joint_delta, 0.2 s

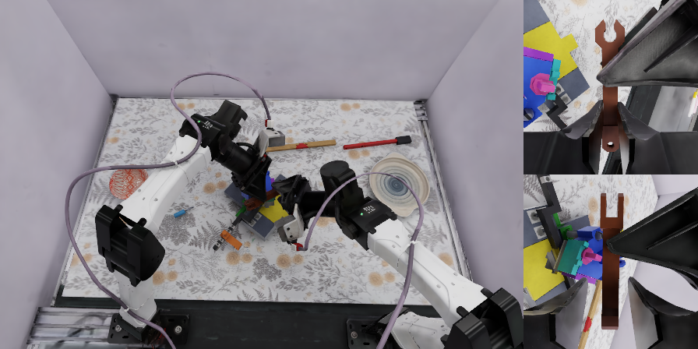R joints 32 81 56 -13 -40 -93, 305 -19 203, 18 86 -47, 47 35 81, 41. L joints -28 116 112 -72 47 20, 302 17 208, -19 -73 -66, -75 -33 58, 14. Camera -5 10 909, 46 2 -89, 2 -100 0

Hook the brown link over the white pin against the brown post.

R505508508510516516499 L500500500500499500486
